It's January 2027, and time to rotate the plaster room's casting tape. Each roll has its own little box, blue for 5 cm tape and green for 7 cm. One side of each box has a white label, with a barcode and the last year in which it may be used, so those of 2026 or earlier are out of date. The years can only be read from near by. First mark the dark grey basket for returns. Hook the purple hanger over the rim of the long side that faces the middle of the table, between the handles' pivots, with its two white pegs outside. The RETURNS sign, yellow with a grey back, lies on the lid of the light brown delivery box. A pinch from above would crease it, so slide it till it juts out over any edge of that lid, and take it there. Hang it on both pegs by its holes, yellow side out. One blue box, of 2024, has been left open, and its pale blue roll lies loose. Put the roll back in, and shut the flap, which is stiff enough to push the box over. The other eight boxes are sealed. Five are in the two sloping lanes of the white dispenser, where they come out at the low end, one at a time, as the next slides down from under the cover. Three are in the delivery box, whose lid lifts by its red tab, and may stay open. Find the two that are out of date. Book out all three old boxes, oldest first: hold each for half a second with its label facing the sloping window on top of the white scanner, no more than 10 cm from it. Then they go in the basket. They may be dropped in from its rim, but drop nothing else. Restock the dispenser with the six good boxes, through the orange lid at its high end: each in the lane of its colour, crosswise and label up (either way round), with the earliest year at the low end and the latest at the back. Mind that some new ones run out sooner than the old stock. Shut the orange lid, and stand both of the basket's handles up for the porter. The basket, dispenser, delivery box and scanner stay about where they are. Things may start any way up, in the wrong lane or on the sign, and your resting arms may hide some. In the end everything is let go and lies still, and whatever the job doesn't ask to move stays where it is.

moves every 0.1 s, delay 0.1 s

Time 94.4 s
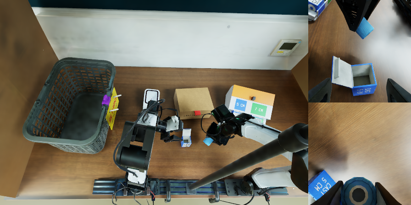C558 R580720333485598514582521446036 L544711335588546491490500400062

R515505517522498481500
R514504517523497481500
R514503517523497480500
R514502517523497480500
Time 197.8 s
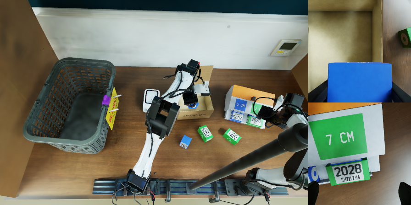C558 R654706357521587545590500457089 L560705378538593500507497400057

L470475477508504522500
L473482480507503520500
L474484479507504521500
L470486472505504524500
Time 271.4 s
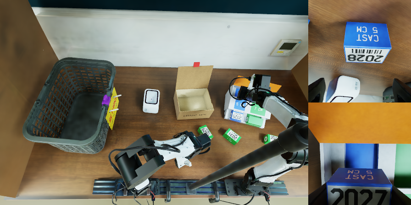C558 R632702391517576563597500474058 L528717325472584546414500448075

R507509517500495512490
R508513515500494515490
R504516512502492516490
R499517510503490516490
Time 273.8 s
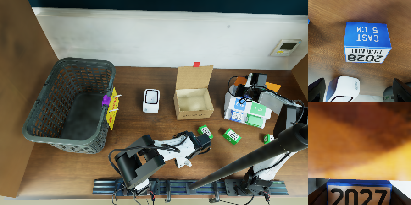C558 R636713403514576563597502475060 L528717325472584546414500448075

R502507495497502499511
R500507496497501499500
R500507496
R499505497
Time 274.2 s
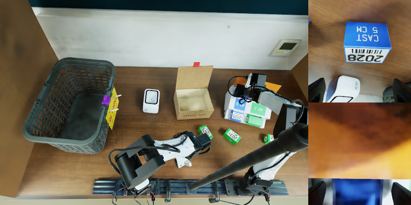C558 R636713402516577562597501474074 L528717325472584546414500448075

R498497493
R497490488
R496482486
R495475484
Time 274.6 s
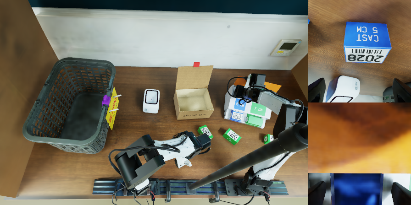C558 R636714400517579560596499473074 L528717325472584546414500448075

R496465485
R496459484503500500500
R497457486504500500500
R498454491505500500500
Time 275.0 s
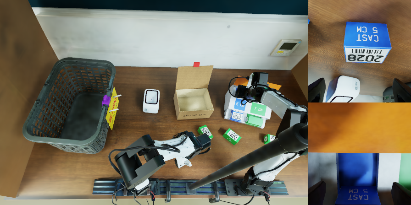C558 R635708395516580557596499474074 L528717325472584546414500448075

R499462497506500500500
R499469502507500500500
R499478501505500500500
R499481501505500500500
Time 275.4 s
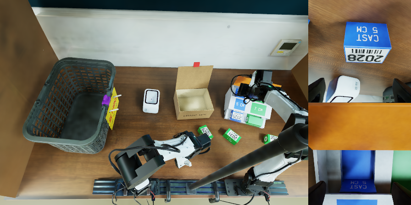C558 R634702393516580557596500473074 L528717325472584546414500448075

R500481501505500500500
R500481502505500500500
R500483502505500500500
R500488502503500500500
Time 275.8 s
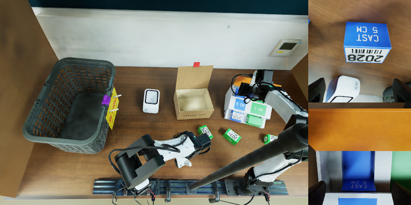C558 R634700393516579559596500473074 L528717325472584546414500448075

R500494501
hold
hold
hold
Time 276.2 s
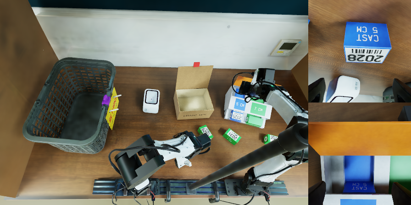C558 R634697394517578561596500473074 L528717325472584546414500448075

R497507490497499501500
R494513481495499501500
R490522470492499502513
R487532461489499503513
R487538458487499503506
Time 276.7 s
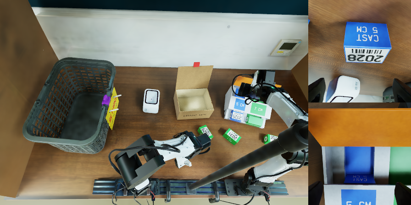C558 R632698389516579559596500474083 L528717325472584546414500448075

R490531468490500503500
R490529468490500503500
R489529467490500503500
R489530465489499503500
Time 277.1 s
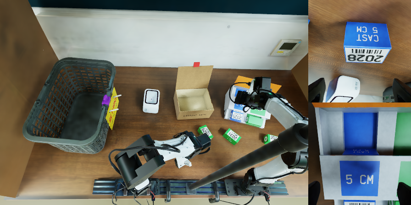C558 R629705380514584552596500473086 L528717325472584546414500448075

R490528469490499503500
R492525473492499502500
R492523476492499502500
R493521478493499502500
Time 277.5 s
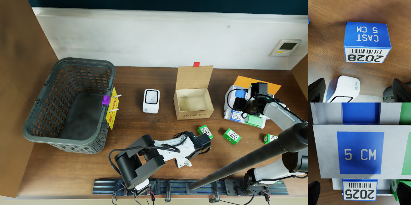C558 R627710372513588546596500474086 L528717325472584546414500448075

R494519481494499502500
R494518481494500502500
R494518482494499502500
R494518482494499502500
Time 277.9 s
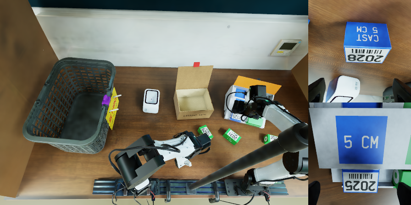C558 R626712369512589544597500474086 L528717325472584546414500448075

R495518482493499502500
R495517484494499502500
R496515486495499502500
R496514488495499502500
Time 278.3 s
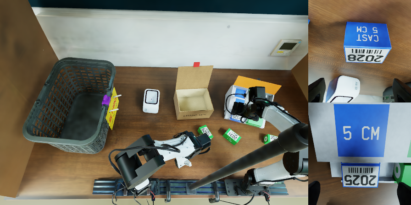C558 R625713367512590542596500474086 L528717325472584546414500448075

R496513489496499502500
R496513489496499502500
R496513489496499502500
R497510493497499502500
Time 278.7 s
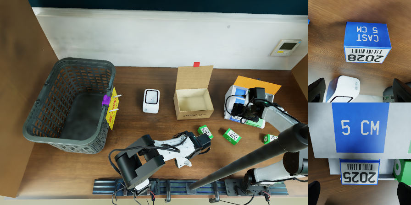C558 R625714366512591541596499474086 L528717325472584546414500448075

R497506496
R498504498
R499503499
hold
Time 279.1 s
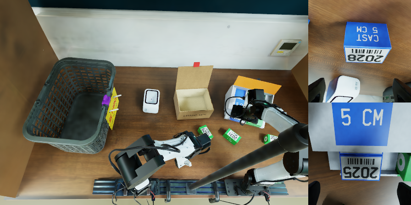C558 R624716364510592539597500474086 L528717325472584546414500448075

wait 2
R503507503499501499500
R506512506
R507518508499502500500
R507521507
R507523506
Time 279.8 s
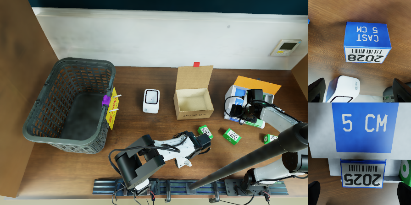C558 R624719367510591540597501474086 L528717325472584546414500448075

R507523506
R508524506
R508524506
R508518503
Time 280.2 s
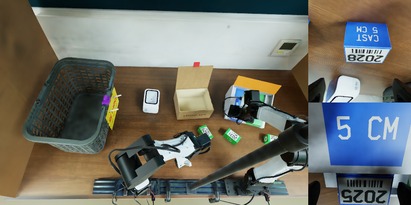C558 R625725370510591540597501474086 L528717325472584546414500448075

R507512499
R506507499499501499495
R506505500499501499495
R506505499499501499490
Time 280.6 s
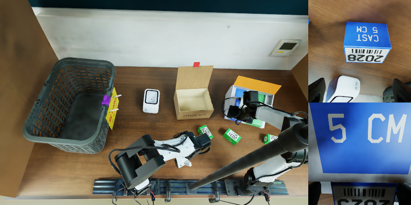C558 R625727370510591539596501474083 L528717325472584546414500448075

R506505500499501499490
R505505500499500499490
R503504499499500499490
R502501500499500500490
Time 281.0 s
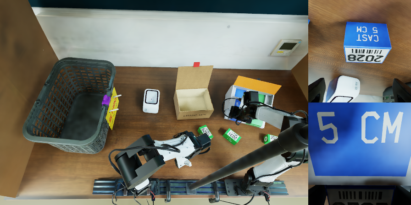C558 R626728370510592539596501473068 L528717325472584546414500448075

R501500500500499500490
R501500500500499500490
R500500500500499500490
R500499500500500500495
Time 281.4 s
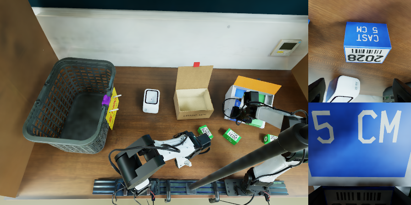C558 R626728370510592538596501473058 L528717325472584546414500448075

R500499500500500500495
R500495501500500500495
R500491501500500500505
R498483499
R496475497501499500500
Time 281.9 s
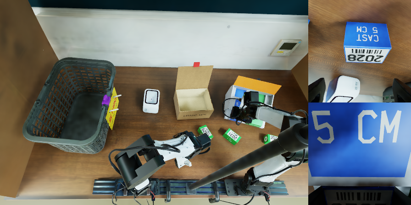C558 R626728370510592538596501473058 L528717325472584546414500448075

R495467493
R494460490
R495468494
R496478499503500500500
